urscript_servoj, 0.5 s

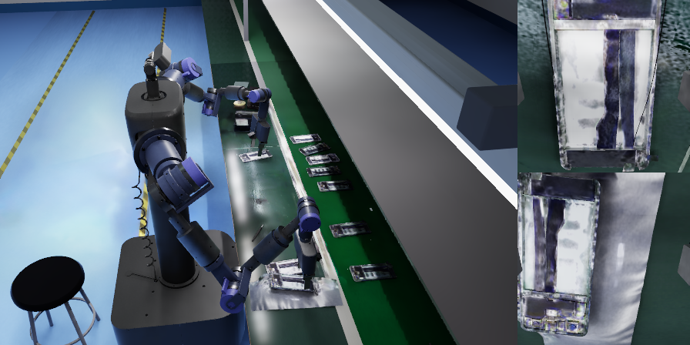R joints 119 -68 -67 -106 13 139 -5, 418 -480 102, 3 -1 -100, 0 -100 1, 90. L joints 62 46 -60 -106 -64 108 114, 380 463 45, -17 -4 -98, -23 97 0, 90. Camera 110 -1553 1289, 12 82 -56, 99 -14 0
servoj([2.0708, -1.1898, -1.1708, -1.8555, 0.2241, 2.4327, -0.0872]) # right
rq_move(1) # right
servoj([1.0782, 0.7995, -1.0396, -1.8468, -1.1128, 1.8859, 1.9932]) # left
rq_move(0) # left

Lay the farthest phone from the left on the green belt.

servoj([1.1042, 0.7997, -1.0348, -1.8377, -1.0883, 1.8563, 2.0011]) # left
rq_move(1) # left
